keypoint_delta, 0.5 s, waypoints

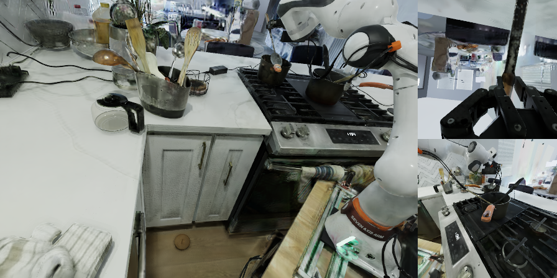R 365 169 1233, -33 41 85, -92 6 -39, 20. Camera 451, 10 63 77, 99 -16 0

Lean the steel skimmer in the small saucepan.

R501556486481504491518502507
